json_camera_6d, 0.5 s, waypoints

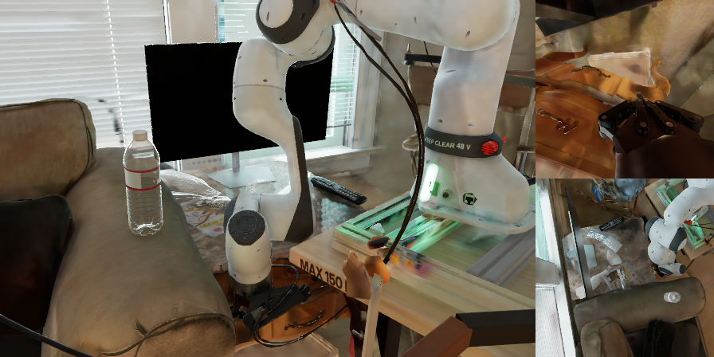R -36 333 1034, 1 71 70, -83 39 -40, 0. Camera 781, 0 -93 -36
{"arm": {"position": [-0.036, 0.333, 1.034], "rotation": [0.558, 0.578, -0.596, -0.830, 0.394, -0.395], "gripper": 0.000}}

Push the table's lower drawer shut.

{"arm": {"position": [-0.027, 0.292, 1.006], "rotation": [0.556, 0.501, -0.664, -0.828, 0.405, -0.388], "gripper": 0.000}}
